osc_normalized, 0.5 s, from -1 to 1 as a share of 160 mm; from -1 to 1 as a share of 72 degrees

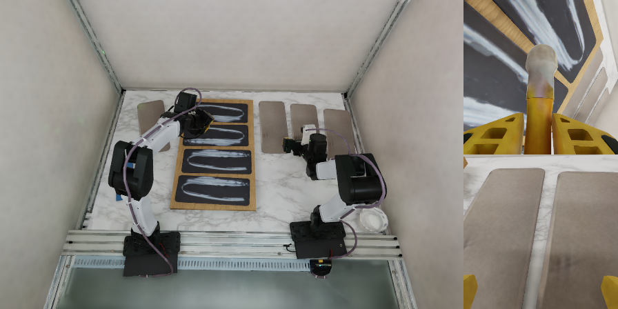R 375 -301 63, 87 6 -48, 3 -100 -7, 93. L 438 74 132, 46 -50 -73, 44 -59 68, 20. Camera -195 44 979, 49 -5 -87, -8 -100 1

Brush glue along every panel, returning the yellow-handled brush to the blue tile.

[0.000, 0.000, 0.000, 0.000, 0.000, 0.000, -1.00, 0.285, -0.689, -0.064, 0.003, 0.001, -0.101, 1.00]
